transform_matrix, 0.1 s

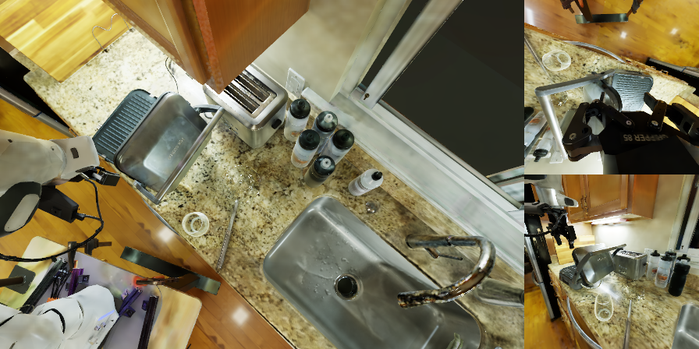R 418 6 301, 16 10 -98, 7 99 12, 84. Camera 388 -459 1001, 23 8 -97, 34 -94 0
matrix: -0.985 0.069 0.160 0.418 0.087 0.991 0.104 0.006 -0.151 0.116 -0.982 0.301; gripper: 0.084

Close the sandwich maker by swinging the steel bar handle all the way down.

matrix: -0.986 0.091 0.141 0.419 0.107 0.988 0.111 -0.031 -0.129 0.124 -0.984 0.346
